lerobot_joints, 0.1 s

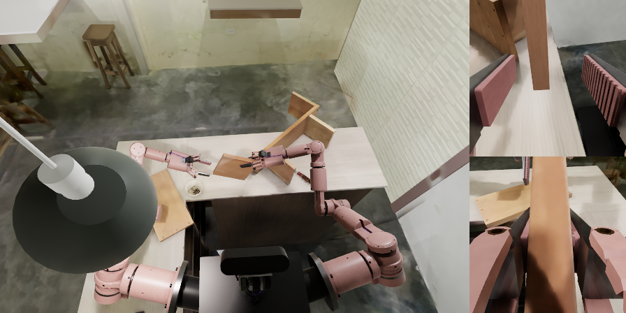R joints -46 92 110 -75 60 99 -64, 489 -18 257, 7 90 -42, 100 -8 0, 19. L joints -138 -86 83 -74 -72 100 63, 492 150 214, -8 -88 -46, -99 11 -4, 54. Camera -119 45 1260, 54 -2 -84, -5 -100 -1
{"right_j1.pos": -45.6, "right_j2.pos": 92.5, "right_j3.pos": 110.2, "right_j4.pos": -75.2, "right_j5.pos": 59.6, "right_j6.pos": 99.4, "right_j7.pos": -64.3, "right_grip.pos": 23, "left_j1.pos": -138.3, "left_j2.pos": -85.5, "left_j3.pos": 83.4, "left_j4.pos": -73.6, "left_j5.pos": -71.8, "left_j6.pos": 99.7, "left_j7.pos": 63.0, "left_grip.pos": 66}

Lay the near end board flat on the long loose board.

{"right_j1.pos": -45.4, "right_j2.pos": 92.5, "right_j3.pos": 110.3, "right_j4.pos": -75.2, "right_j5.pos": 59.6, "right_j6.pos": 99.3, "right_j7.pos": -64.3, "right_grip.pos": 0, "left_j1.pos": -140.4, "left_j2.pos": -85.5, "left_j3.pos": 79.9, "left_j4.pos": -68.9, "left_j5.pos": -76.1, "left_j6.pos": 98.5, "left_j7.pos": 62.3, "left_grip.pos": 68}
